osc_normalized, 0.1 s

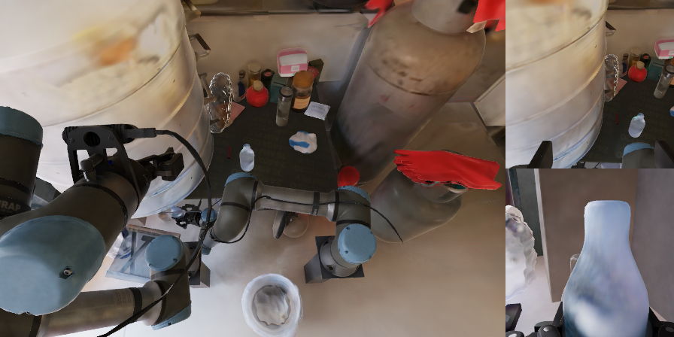R 346 450 137, 35 92 -19, 93 -36 0, 62. L 85 225 1171, 78 3 -62, 3 -100 -1, 88. Camera -193 40 1600, 48 -2 -87, -4 -100 0

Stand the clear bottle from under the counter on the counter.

[-0.052, -0.093, 0.119, 0.006, -0.009, 0.000, 0.49, 0.000, 0.000, 0.000, 0.000, 0.000, 0.000, -1.00]
